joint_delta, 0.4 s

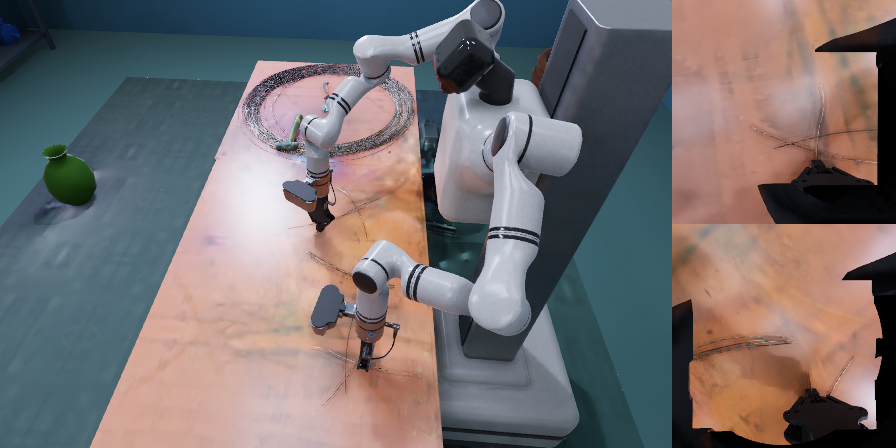R joints 78 110 -156 -38 -90 -62 171, 359 -67 8, 0 0 -100, 83 -56 0, 2. L joints -9 -78 120 98 127 76 -198, 215 342 15, 0 0 -100, -20 -98 0, 1. Camera 244 816 930, 6 -70 -71, -100 -8 0

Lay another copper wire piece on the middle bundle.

R502484499478499493513498 L500500500500500500500499
